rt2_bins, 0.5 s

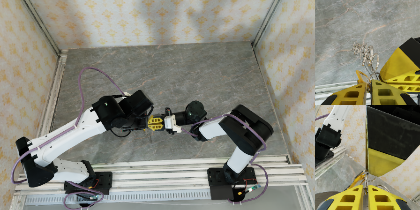R 175 34 196, -17 98 7, 80 9 59, 3. L 170 66 219, 30 -23 -93, -1 -97 24, 3. Camera -170 -3 975, 48 0 -88, -3 -100 -2

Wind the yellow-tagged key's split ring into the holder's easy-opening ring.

0 128 128 128 128 128 128 255 128 128 128 128 128 128 255
